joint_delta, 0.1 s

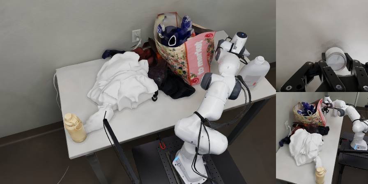R joints -46 71 -2 -41 2 120 -140, 575 -605 27, 10 -9 -99, -99 -3 -9, 44. Camera -337 422 1329, 55 -18 -81, -31 -95 0

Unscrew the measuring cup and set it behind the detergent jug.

R499523499527495507487460
